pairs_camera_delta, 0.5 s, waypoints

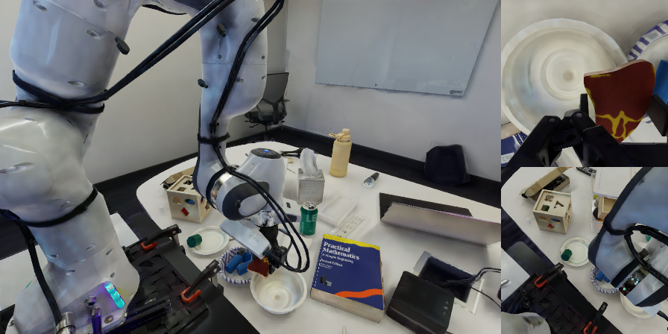R 36 274 689, 0 90 44, -71 -31 63, 60. Camera 649, -2 -90 -44

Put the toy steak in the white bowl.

position x=+30 y=+14 z=-22 rotation rx=+0.0 ry=-0.8 rz=-0.9 grip=-40
